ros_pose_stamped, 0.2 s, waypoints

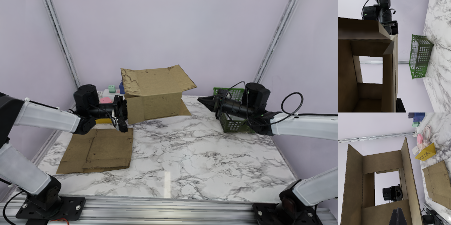R 316 -107 277, 46 88 -7, -11 -2 -99, 0. L 279 131 242, 15 -99 0, -2 0 -100, 2. Camera -207 31 640, 77 -2 -64, 1 -100 5
right_pose: {position: {x: 0.3165, y: -0.1066, z: 0.2767}, orientation: {x: -0.702, y: 0.208, z: -0.132, w: 0.668}}
right_gripper: {position: 0.0000}
left_pose: {position: {x: 0.2790, y: 0.1311, z: 0.2425}, orientation: {x: -0.061, y: 0.706, z: -0.704, w: 0.048}}
left_gripper: {position: 0.0021}

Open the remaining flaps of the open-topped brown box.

right_pose: {position: {x: 0.3155, y: -0.0999, z: 0.2957}, orientation: {x: -0.695, y: 0.162, z: -0.124, w: 0.690}}
left_pose: {position: {x: 0.2790, y: 0.1311, z: 0.2424}, orientation: {x: -0.061, y: 0.706, z: -0.704, w: 0.048}}
left_gripper: {position: 0.0000}
